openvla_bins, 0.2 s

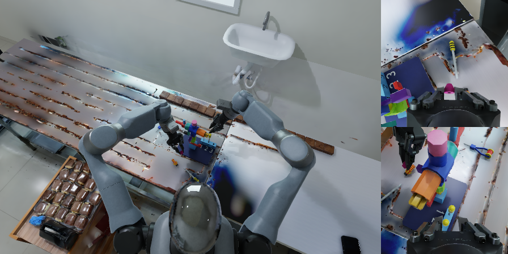R 110 18 1285, -43 46 77, 6 -84 54, 29. L -50 139 1268, 30 74 61, -80 54 -26, 20. Camera 1229, 2 -56 -83

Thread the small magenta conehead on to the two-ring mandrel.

132 126 122 130 134 101 74 128 128 128 128 128 128 18
